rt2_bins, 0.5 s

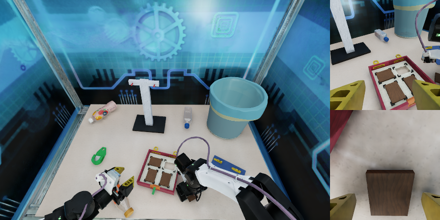R 192 -165 18, 0 0 -100, 45 -89 0, 71. L 199 100 192, 80 -56 -18, -58 -82 -1, 52. Camera -42 -63 807, 69 3 -72, 2 -100 -1

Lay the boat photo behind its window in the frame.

0 128 128 128 128 128 128 62 128 128 128 128 128 128 116
